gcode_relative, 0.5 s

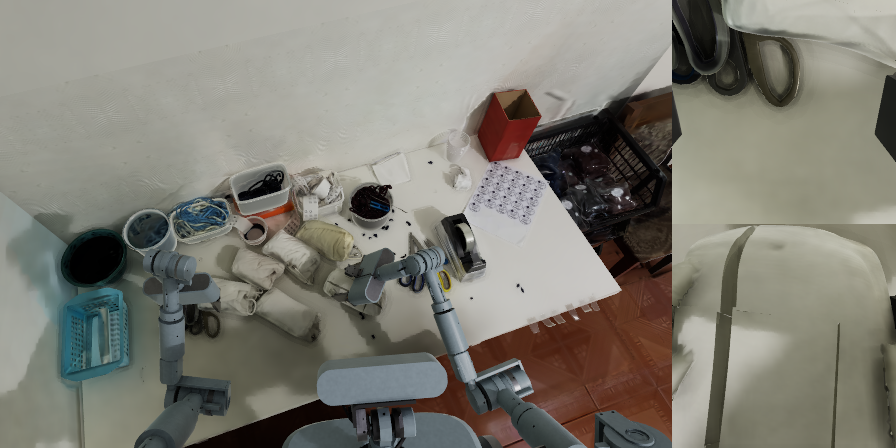R 521 12 52, 20 53 -82, 89 -45 -7, 88. L 456 404 133, 0 -3 -100, 0 -100 3, 88. Camera 61 53 1254, 48 -2 -88, -8 -100 -2

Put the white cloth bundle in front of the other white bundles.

T1 G91 G1 X2.2 Y3.3 Z1.0 A1.3 B-0.7 C-0.4 S37.0
T2 G91 G1 X0.0 Y0.0 Z0.0 A0.0 B0.0 C0.0 S86.7
